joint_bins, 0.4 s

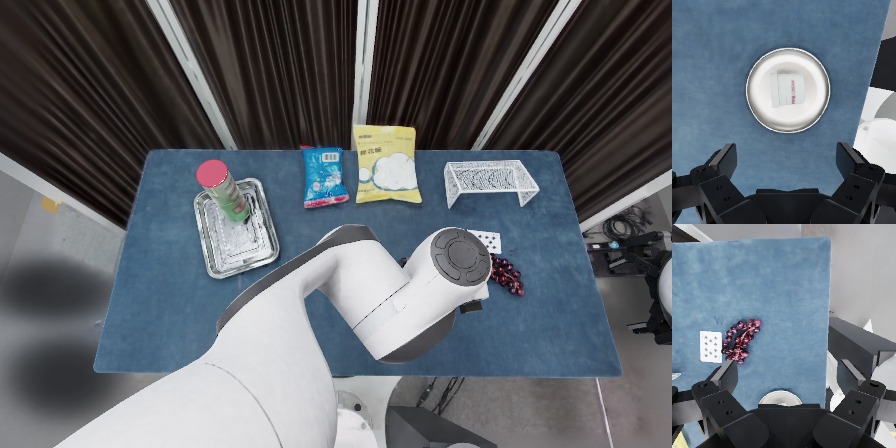R joints -9 -34 -17 -146 -11 112 25, 324 -424 312, -2 0 -100, -100 -1 2, 85. L joints -13 2 -35 -137 3 139 -16, 328 -117 160, 1 1 -100, -98 -18 -1, 85. Camera 209 3 857, 38 3 -93, 3 -100 -2

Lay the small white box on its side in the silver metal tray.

128 129 128 129 128 128 128 255 121 149 132 135 146 138 108 255
